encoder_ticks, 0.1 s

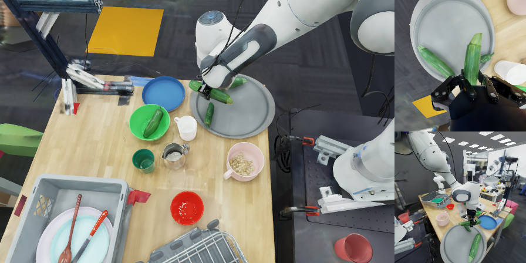R joints -20 30 -6 -120 5 147 -7, 510 -255 98, -5 2 -100, 39 92 0, 43. Camera 480 323 909, 6 -45 -89, -99 -14 0
1821,2389,1978,687,2108,3717,1964,43

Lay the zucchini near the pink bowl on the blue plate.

1823,2456,1996,818,2057,3644,1870,2
